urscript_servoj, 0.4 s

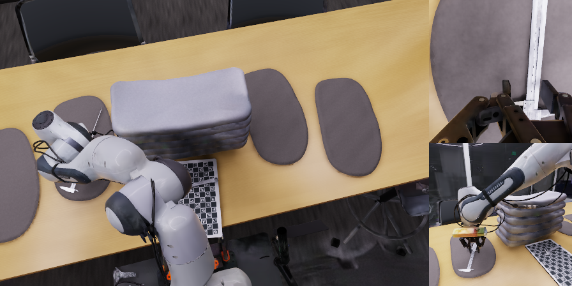R joints 18 40 27 -93 -22 127 68, 518 446 40, -2 -2 -100, 27 96 -2, 41. Camera -5 -5 1299, 42 -5 -91, -7 -100 2
servoj([0.3201, 0.7031, 0.4684, -1.6216, -0.3917, 2.2150, 1.1940])
rq_move(134)

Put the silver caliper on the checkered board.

servoj([0.3422, 0.7691, 0.4540, -1.5659, -0.4097, 2.2409, 1.1896])
